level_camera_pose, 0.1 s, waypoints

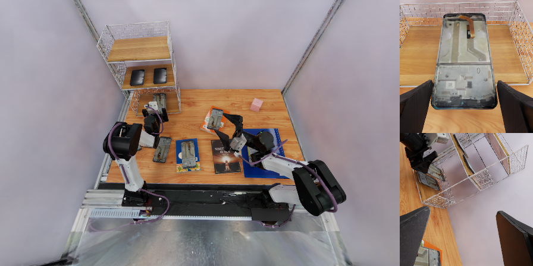R 89 599 403, -92 -21 34, 34 -84 42, 84. L -265 762 605, -8 7 99, 100 0 8, 76. Camera 864, -1 86 51, 100 1 0
R522650351408479534534416542084 L434690401492507599600500508076

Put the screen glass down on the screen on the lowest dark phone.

R522650351408480533534416542084 L433690401490506599600500510062
